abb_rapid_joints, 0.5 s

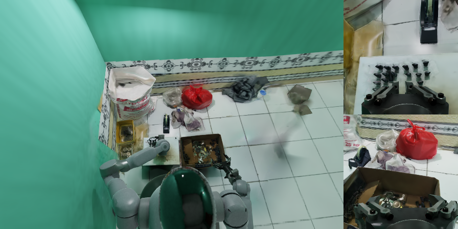R joints -106 76 55 116 9 -13 -32, 315 -324 255, 80 24 -55, 29 -96 2, 97. L joints 22 -58 44 -93 -107 26 -78, 454 138 166, 34 19 -92, 2 -98 -20, 12. Camera 46 35 1534, 44 -2 -90, -4 -100 0
T_ROB_R: MoveAbsJ [-106.3,76.1,55.2,115.7,9.0,-13.4,-32.4], vmax, fine, tool0;
T_ROB_R: g_MoveTo 96.6;
T_ROB_L: MoveAbsJ [22.0,-58.2,44.0,-93.1,-107.4,25.6,-78.2], vmax, fine, tool0;
T_ROB_L: g_MoveTo 12.1;

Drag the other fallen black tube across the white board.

T_ROB_L: MoveAbsJ [14.9,-61.3,47.7,-85.9,-121.2,25.0,-85.2], vmax, fine, tool0;
T_ROB_L: g_MoveTo 11.7;
